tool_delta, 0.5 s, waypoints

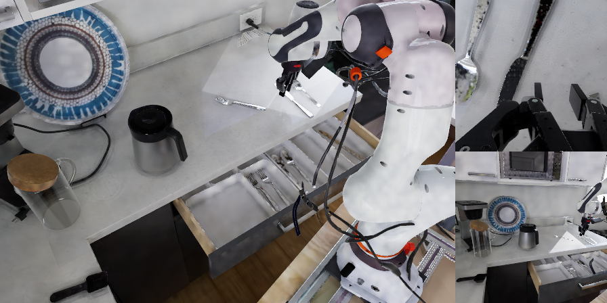R 213 873 1049, -7 100 4, -62 -1 -78, 35. Camera 936, 0 76 65, 100 0 0

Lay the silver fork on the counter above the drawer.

R421589514499509455499
